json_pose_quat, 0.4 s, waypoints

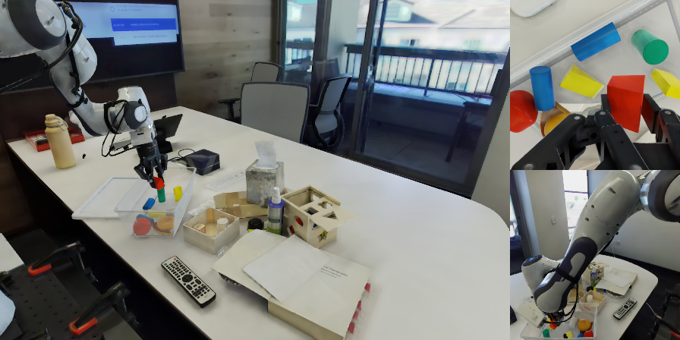R 591 327 115, 4 -13 -99, 99 14 2, 35. Camera 41 -599 649, 69 58 -43, 64 -77 -1
{"arm": {"position": [0.591, 0.327, 0.115], "rotation": [0.059, 0.654, 0.753, -0.035], "gripper": 0.035}}

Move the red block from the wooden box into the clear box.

{"arm": {"position": [0.597, 0.325, 0.068], "rotation": [0.063, 0.707, 0.702, -0.045], "gripper": 0.000}}
